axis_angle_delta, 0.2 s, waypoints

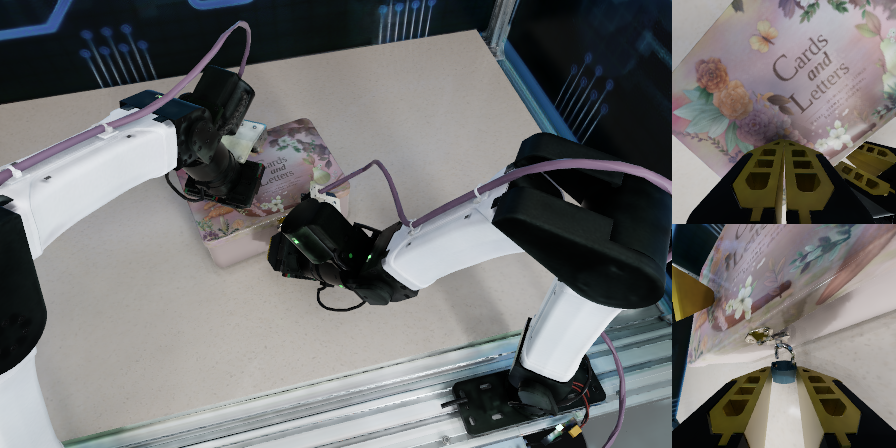R 284 -19 41, 63 42 -66, -2 -83 -55, 23. L 361 34 98, 27 -17 -95, -50 -86 1, 0. Camera -103 -8 702, 53 -13 -84, -23 -97 0

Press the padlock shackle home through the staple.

right position: 0.4 -0.5 -0.2; rotation: -0.88 -0.28 0.38 13.6; gripper: 0.0
left position: -0.3 0.3 -0.4; rotation: 0.87 0.50 0.05 1.8
